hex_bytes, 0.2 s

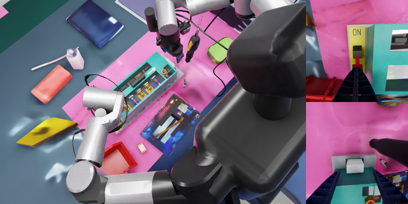R 78 1039 573, 14 99 2, 70 -9 -71, 72. L -171 1056 302, -9 99 9, 72 0 69, 0. Camera 1150, 0 94 33, 100 0 0

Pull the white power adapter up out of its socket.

7FF8028018008008004B0800800800800800800FFF
